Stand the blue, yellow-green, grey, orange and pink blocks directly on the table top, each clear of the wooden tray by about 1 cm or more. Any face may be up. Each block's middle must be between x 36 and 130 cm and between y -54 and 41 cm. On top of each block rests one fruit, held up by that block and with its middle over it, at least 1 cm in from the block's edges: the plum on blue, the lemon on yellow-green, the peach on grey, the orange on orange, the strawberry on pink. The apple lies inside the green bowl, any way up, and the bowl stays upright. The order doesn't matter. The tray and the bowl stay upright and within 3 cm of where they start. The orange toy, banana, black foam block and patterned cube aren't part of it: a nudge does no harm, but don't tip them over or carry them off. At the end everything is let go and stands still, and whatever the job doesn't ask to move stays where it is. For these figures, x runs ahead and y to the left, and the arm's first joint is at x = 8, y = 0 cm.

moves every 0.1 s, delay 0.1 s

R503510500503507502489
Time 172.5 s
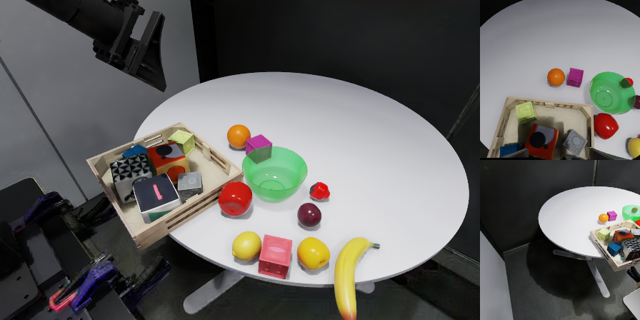C541 R460551361551568553573499431074

R507521499506514504489
R509532498508519505495
R509542495508523507506
R511544494509525508500
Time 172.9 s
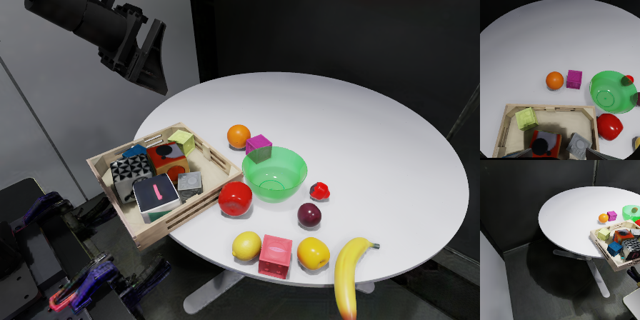C541 R461555362555566552566505425063

R514540495511526507500
R516536496512527505500
R517535496513528505500
R516540496507524506500
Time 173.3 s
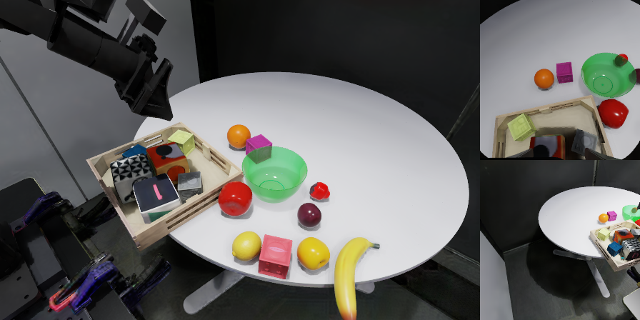C541 R464566362562564544545517412062

R516546495502520508500
R514554491495515511500
R509562486489511514500
R505564483486509515500
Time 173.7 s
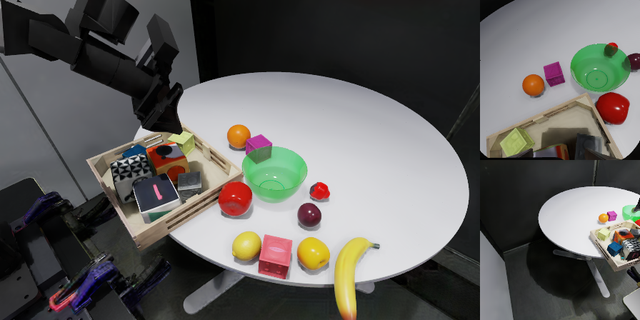C541 R469574363564567537532521408062

R502560483486507515500
R500548485488506512500
R499538485490505510500
R498531486491505509500
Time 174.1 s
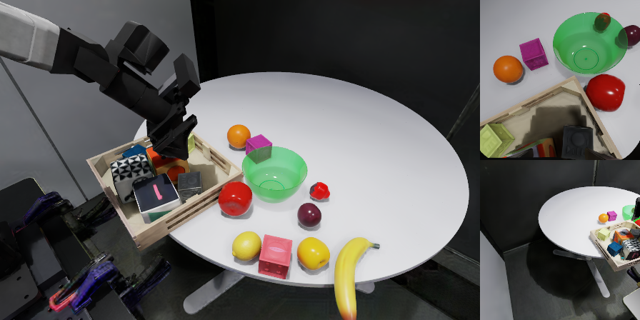C541 R470588360557578527526514404062

R498529487492504509500
R498527487492504508500
R497524487493504508500
R496522488493503507500
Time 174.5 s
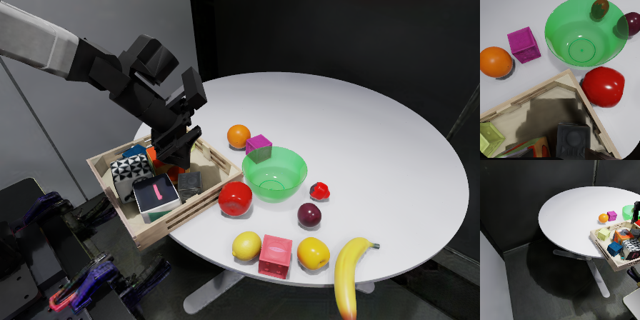C541 R470594359554581522523511403062

R496521488493503507500
R495522488493503508500
R495522487492503508500
R495520487493503507500
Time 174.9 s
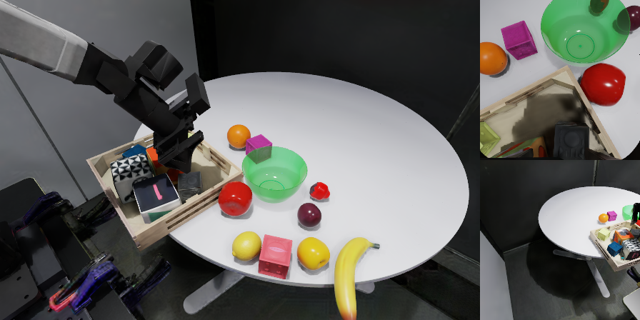C541 R471597358552583521523510403062

R494517487494503507500
R494515487494503506500
R493515487494503506500
R493515488494503506500
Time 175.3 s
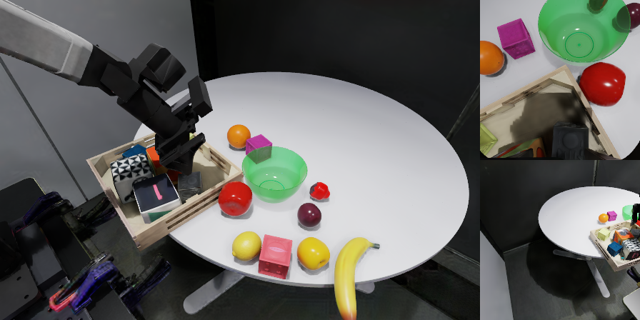C541 R471597358552583520522509403062

R493515488494503506500
R493513489495502505500
R495508491496502504500
R498503495
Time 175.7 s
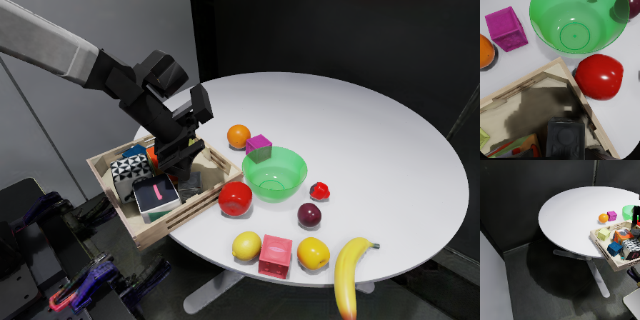C541 R469600356548586516520507402062

R499502498
hold
R501499502
R502498502
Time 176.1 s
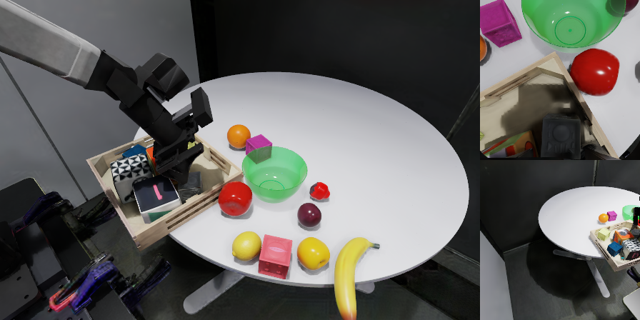C541 R469601355547587514519505402062

R502499502
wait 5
R503505500
R506511499499501501500
R509516499498501502500
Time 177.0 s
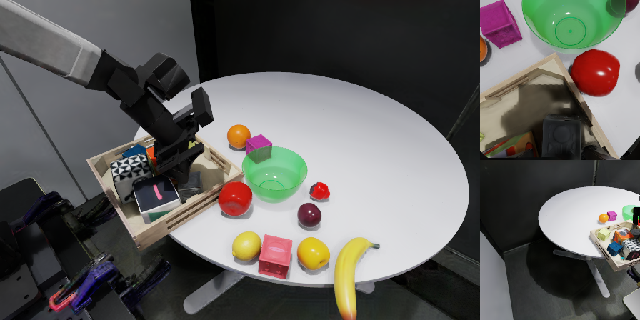C541 R469602355547588513519505402062

R511516501498502502500
R511510504499501501500
R511506506
R510505504500501500500
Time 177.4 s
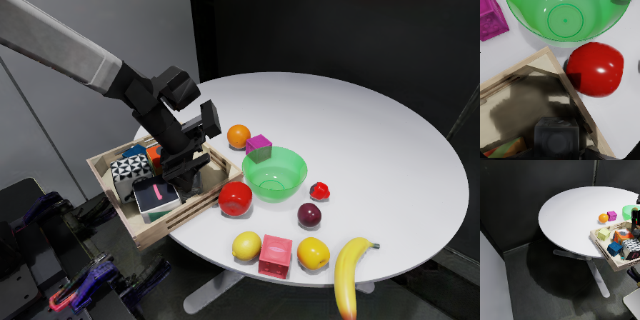C541 R471607354542590509517502401062

R509506503
R508505503
R506505502500500500500
R507506503
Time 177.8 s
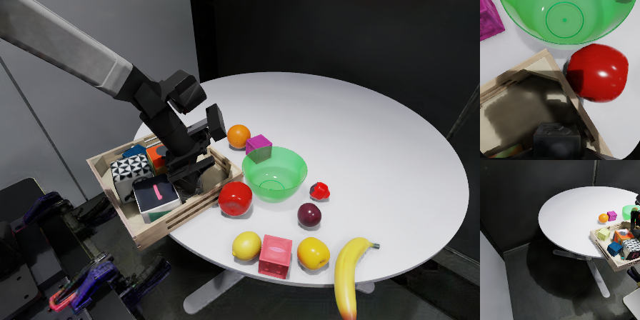C541 R472610354541591507516501401062

R507504503
R505502503
R505500503
R505499504
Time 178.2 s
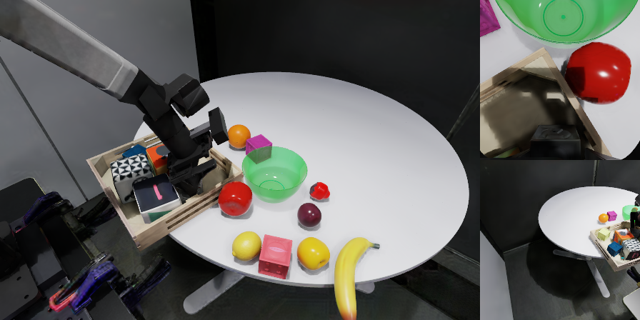C541 R472611354540591506516500401062

R505499504
R505499504
R505499503
R504499503
R502500502
hold
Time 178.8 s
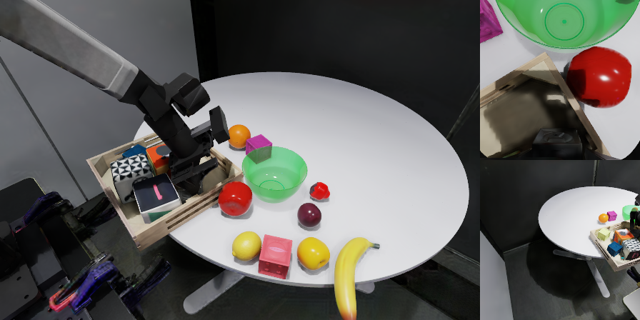C541 R474611355542591507515501401062

hold
hold
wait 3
R499500500499500501495
R499500500499500501495
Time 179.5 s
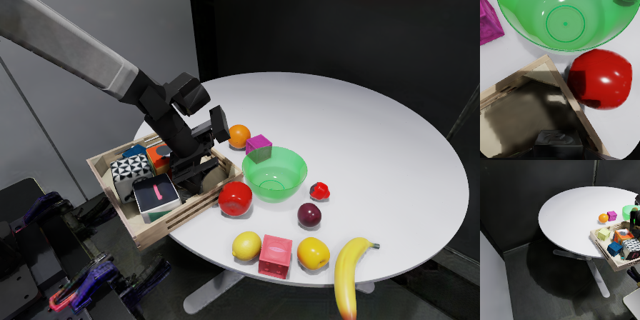C541 R474611355542590508516501401060

R499500500499500501489
R499499499499500501489
R498499499499500501495
R498500499499500501489
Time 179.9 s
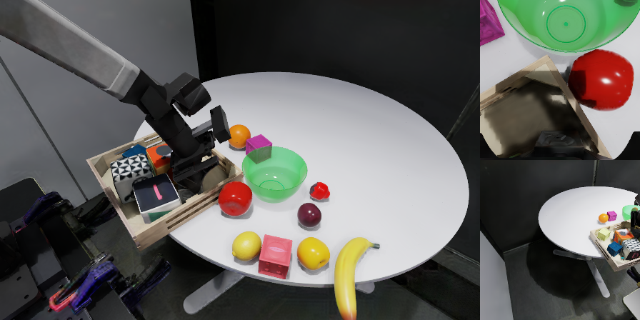C541 R474611355542590508516501401051

R497500498499500501495
R497500498499500501495
R497501498499500501489
R498500498499500501495
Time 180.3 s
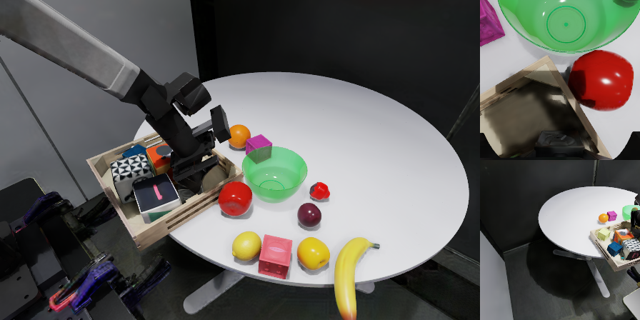C541 R474611355542590508516501401049

R499486499502500497495
R500471500505500493495
R500458501508499490505
R501447500510499488500
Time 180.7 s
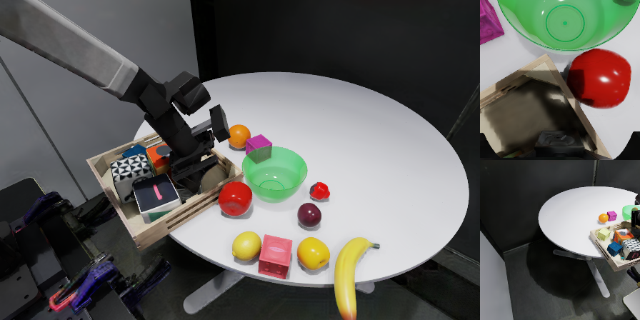C541 R474608355543590508516502401050

R499446498509497489500
R495452496507495491500
R492458497505493493500
R492459499504492493500
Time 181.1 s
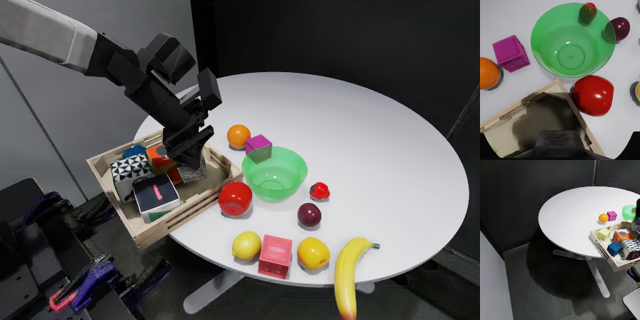C541 R476591357554582518519509402050

R493458507504490494500
R496455515505488493500
R499455526505486493500
R498457535505484494500
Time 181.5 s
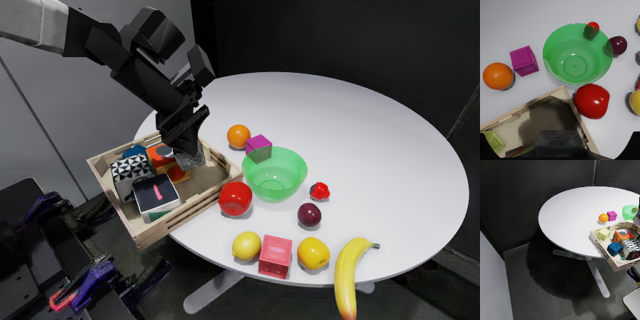C541 R476580359557578524528509404050

R497466541503483496500
R497477543501483498500
R497493544498484501500
R495504542495484503500
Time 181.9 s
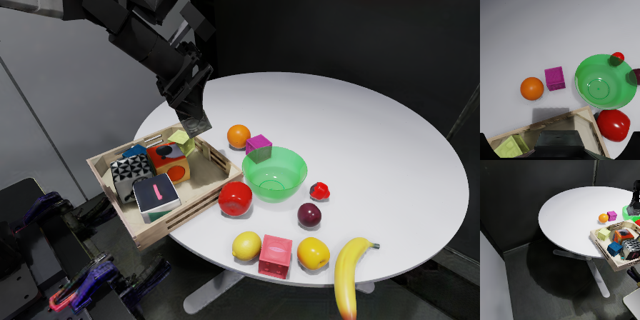C541 R478570371558574535541511410050

R495505542495484503500
R496502542496484502500
R497499543498484501500
R497498543498484500500
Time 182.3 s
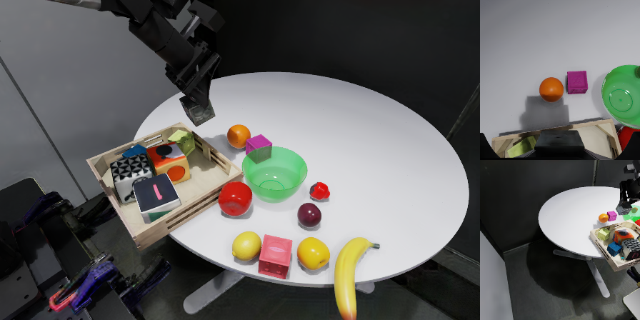C541 R478571386550577540556507417050

R497499544498485500500
R496500544498485500500
R496502543498485500500
R495503541498485500500
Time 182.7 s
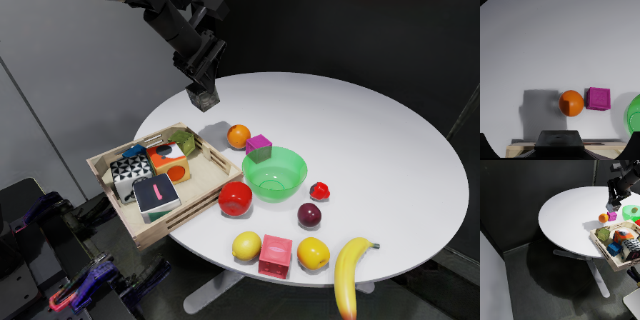C541 R479570399546577545565505424050

R495507539498486500500
R494511539497486501500
R493520536496487502500
R493527534495487502500
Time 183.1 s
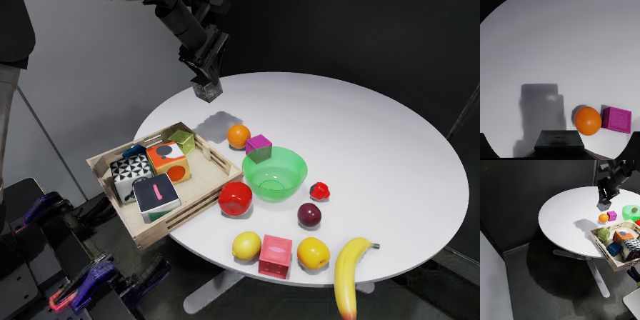C541 R480572414541577550575503434050

R492535525493487504500
R492540519492488504500
R492542511491490505500
R492543506491492505500
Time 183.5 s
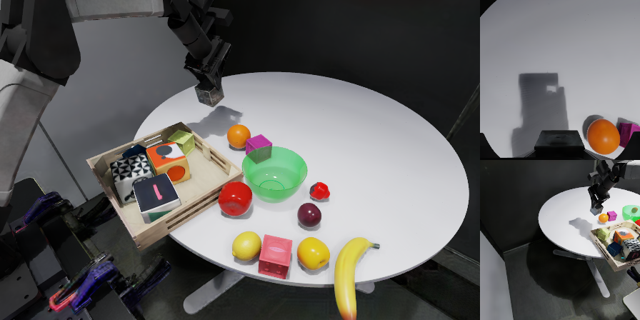C541 R480583421534581548581500442050

R493541505493494505500
R494541505494495505500
R496539505496497504500
R497536506497497504500
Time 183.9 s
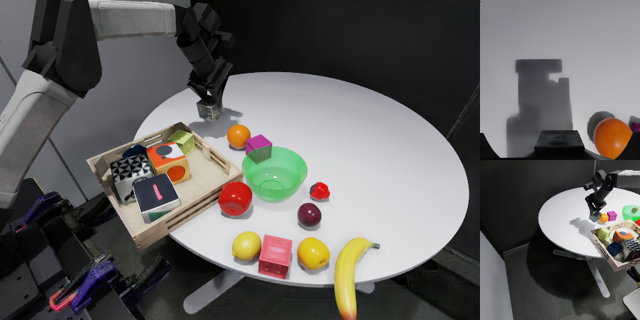C541 R479595421529586542583499444050

R497527506498498503500
R497523507499498502500
R496519505
R496516504500498502500
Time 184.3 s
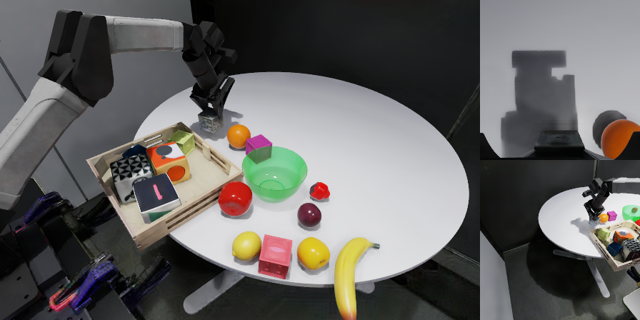C541 R479604421526589538583499445050

R496517504
R496519504500498502500
R496521504499498502500
R496521504
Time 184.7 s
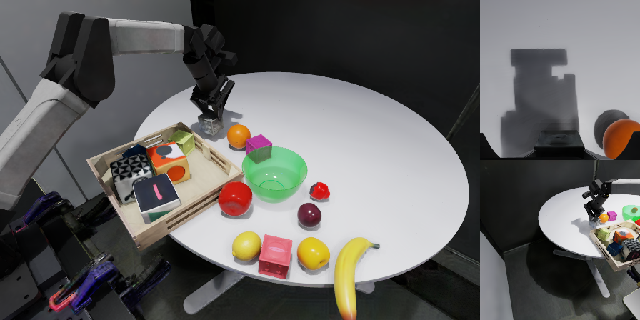C541 R479606420525589537583500445050

R496520504
R497515505501498502500
R497511506
R497511506
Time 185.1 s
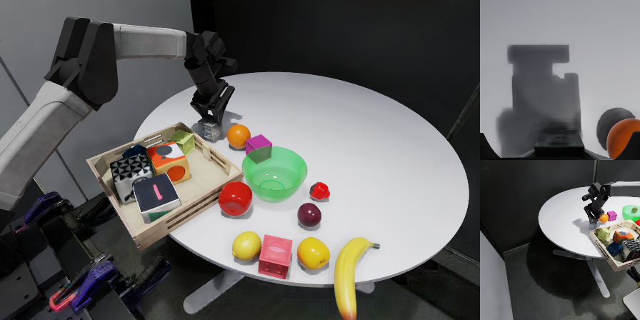C541 R478609420524590536584500445050

R498509506
R498507507
R499506507
R498506506
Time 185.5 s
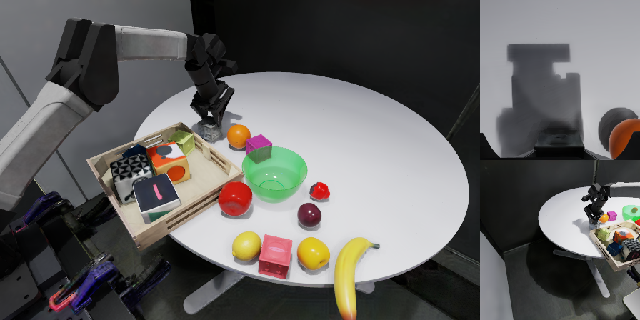C541 R478610419523591535584500445050

R499505506
R500503506
R500502505
R500502502
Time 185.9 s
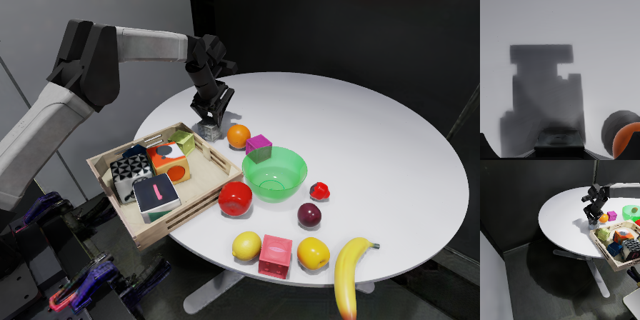C541 R478611421522590537584501446050

R499503500
R499502499
R499502499
R498502498
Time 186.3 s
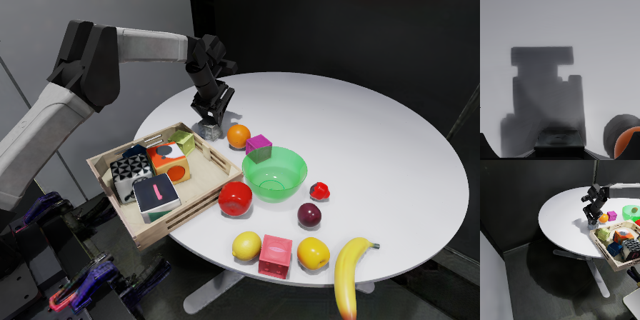C541 R478611422523590538584502446050

R498502497
R499502497
R499501498
hold
hold
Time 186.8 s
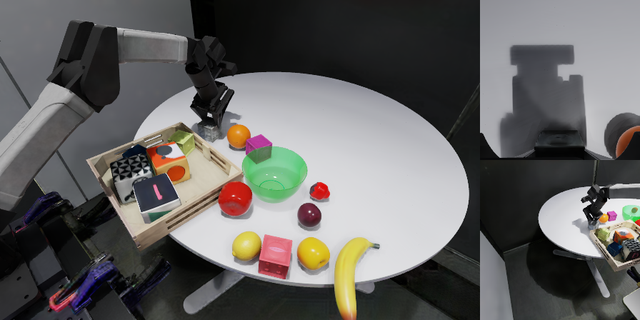C541 R478612421522590538584502447050

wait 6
R500499499499500499525
R501498499499501499525
R501499499499501499518
R501499499
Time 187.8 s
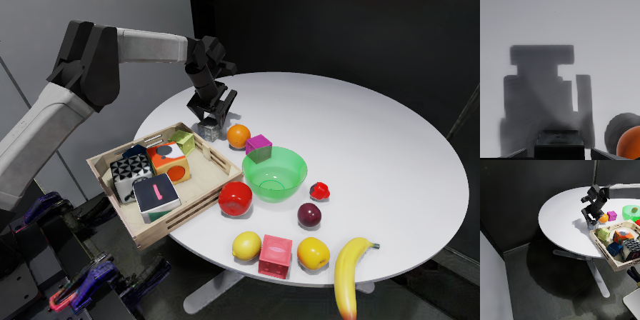C541 R477612421522590538585502447075

R501499499
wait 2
R500485499502500499500
R499472498503500498500
R497461496504497496500
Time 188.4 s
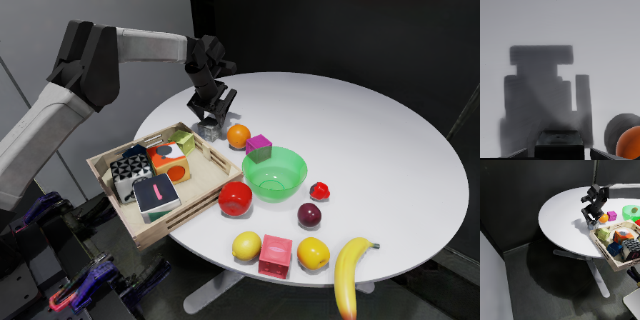C541 R478612421522590538585501447075

R496450494505494495500
R495444495505487492500
R495443498505481489500
R490452495502477489500
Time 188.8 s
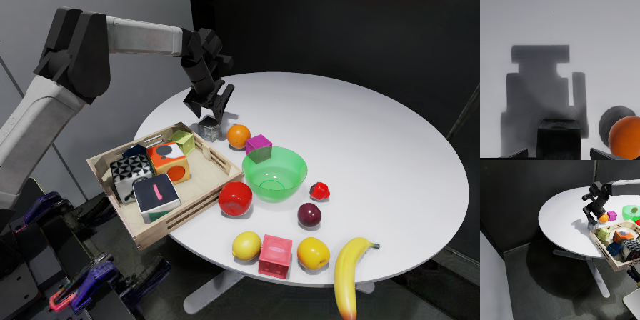C541 R476605418523590538587499451075

R486462491500474489500
R483471489498473491500
R483475488498472491500
R483475489499472492500
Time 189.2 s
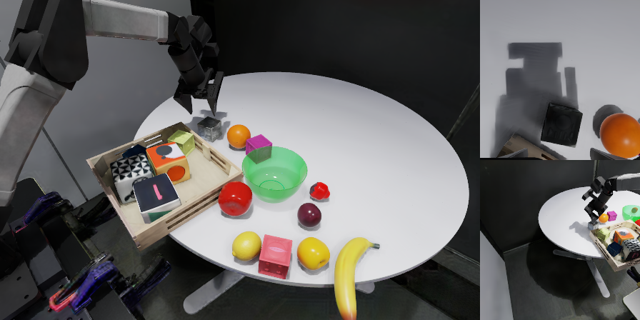C541 R471599413520591537596489475075

R482475487500471492500
R482475489501471492500
R482475490501471493500
R483477492502471493500
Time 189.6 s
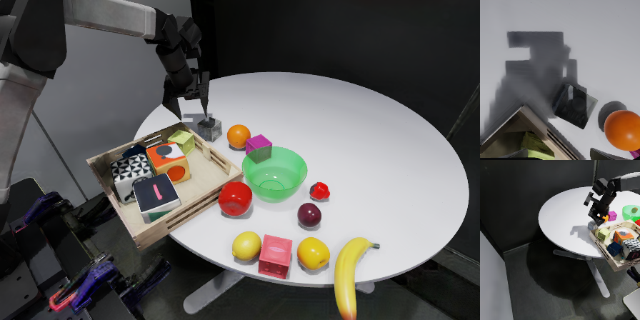C541 R466598407515593534599485498075

R482480491502470493500
R480482489501470494500
R481483490502470494500
R481482491503471494500
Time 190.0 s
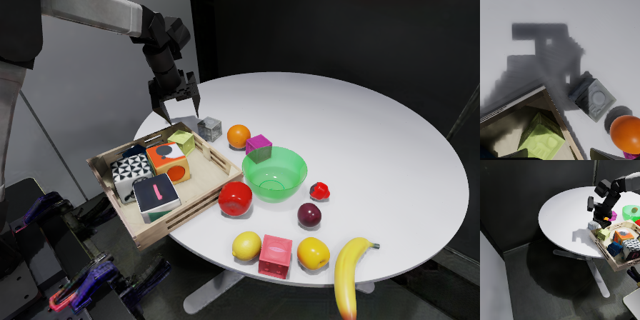C541 R461597401509594532595483525075

R480483489503471494500
R480483490504471495500
R481484491504470495500
R480486490505470495500
